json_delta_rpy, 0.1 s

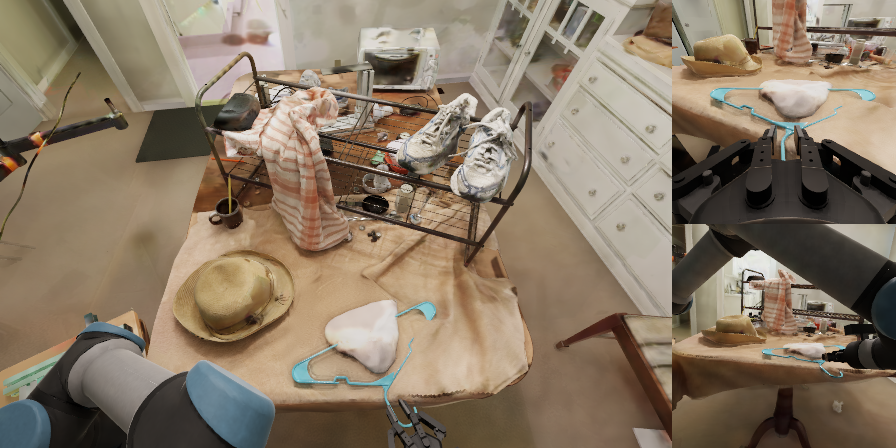R 603 -275 57, 8 91 -40, 100 -8 1, 23. Camera 456 -267 849, 29 51 -81, 87 -49 -1

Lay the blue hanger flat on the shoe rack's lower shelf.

{"arm": {"position": {"x": -1.2, "y": -0.5, "z": -4.9}, "rotation": {"roll": 0.0, "pitch": 0.2, "yaw": 0.0}, "grip": 0.27}}
